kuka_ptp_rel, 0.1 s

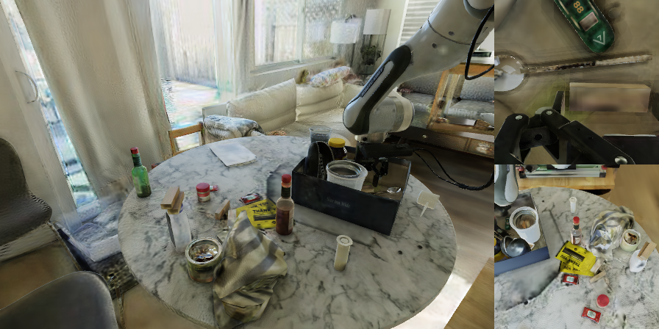R joints -25 33 -3 -115 4 143 1, 513 -274 18, -7 5 -100, 55 83 0, 86. Camera 111 525 526, 71 -54 -46, -62 -79 -2

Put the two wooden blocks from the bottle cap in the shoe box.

PTP_REL {A1 0.18, A2 -2.56, A3 -0.26, A4 -0.33, A5 -0.20, A6 -2.25, A7 0.13}
GRIP(86.3)
